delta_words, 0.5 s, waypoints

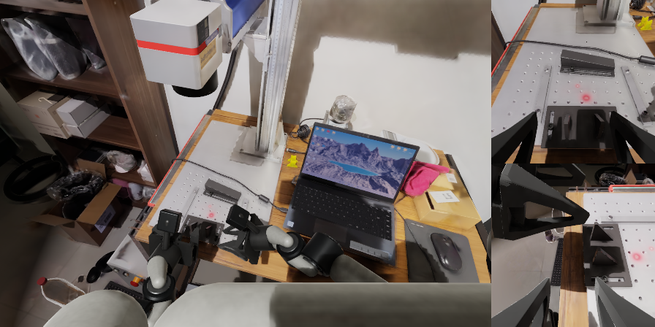R -41 583 285, -84 50 21, 24 0 97, 39. L -141 567 314, 21 35 91, 97 3 -23, 63. Base. Camera 692, 1 73 69, 100 -2 0

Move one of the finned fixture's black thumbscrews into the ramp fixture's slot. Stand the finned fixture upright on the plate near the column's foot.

R right 0 tipaway 0 open 1 L right 0 open 1 B526499497
